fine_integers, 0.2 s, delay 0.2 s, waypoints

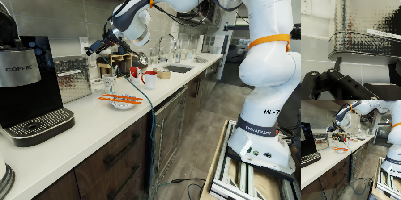R 770 140 247, 72 35 -59, -44 90 1, 88. Camera 86 637 351, 48 -77 -41, -84 -55 5
76974,13993,24731,-4922,21602,2573,8800

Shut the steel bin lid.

77014,14168,24666,-5007,21480,2578,8763
